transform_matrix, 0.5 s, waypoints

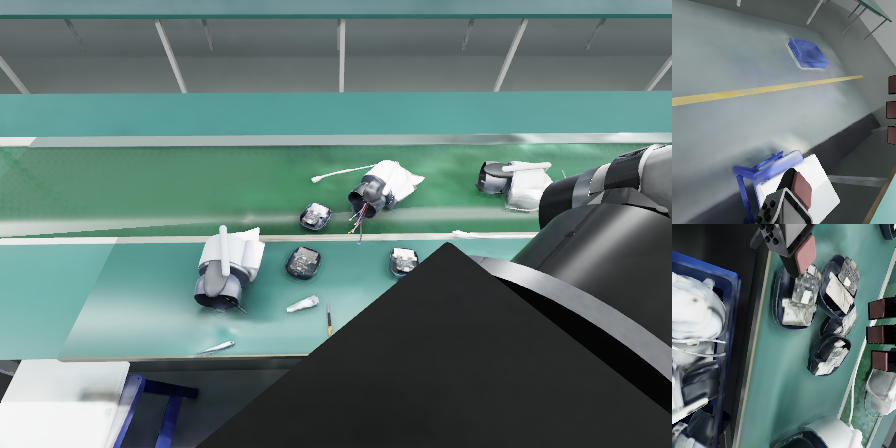R 15 -621 105, 82 23 -52, 21 -97 -11, 100, tips -34 87 165, 23 194 214, 18 219 189, 21 239 159. L 462 514 226, 74 -14 -65, -16 -99 4, 117, tips -33 -92 163, 54 -218 212, 49 -244 186, 46 -262 154. Base. Head -40 52. Camera 97 -42 908, 48 -40 -78, -64 -77 1
right matrix: 0.532 0.205 0.821 0.015 0.016 -0.972 0.233 -0.621 0.846 -0.111 -0.521 0.105; gripper: 0.100; thumb: -0.034 0.087 0.165; index: 0.023 0.194 0.214; middle: 0.018 0.219 0.189; ring: 0.021 0.239 0.159
left matrix: 0.649 -0.157 0.744 0.462 -0.076 -0.987 -0.142 0.514 0.757 0.036 -0.652 0.226; gripper: 0.117; thumb: -0.033 -0.092 0.163; index: 0.054 -0.218 0.212; middle: 0.049 -0.244 0.186; ring: 0.046 -0.262 0.154
base: 0.000 0.000 0.000
head: -0.699 0.902

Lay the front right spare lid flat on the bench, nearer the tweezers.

right matrix: 0.518 0.172 0.838 -0.001 -0.061 -0.970 0.236 -0.638 0.853 -0.173 -0.492 0.105; index: 0.024 0.194 0.214
left matrix: 0.650 -0.158 0.743 0.462 -0.077 -0.987 -0.143 0.514 0.756 0.036 -0.653 0.226; index: 0.055 -0.218 0.212
base: 0.000 0.000 -0.001
head: -0.698 0.904
